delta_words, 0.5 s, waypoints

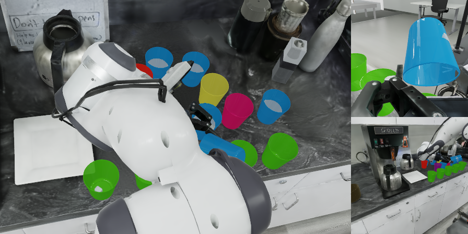R 186 703 373, 80 17 -57, -58 -1 -82, 74. Camera 854, 13 83 54, 99 -15 0

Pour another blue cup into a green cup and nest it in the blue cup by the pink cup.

R right 1 up 20 near 1 tipaway 14 tipleft 21 close 39
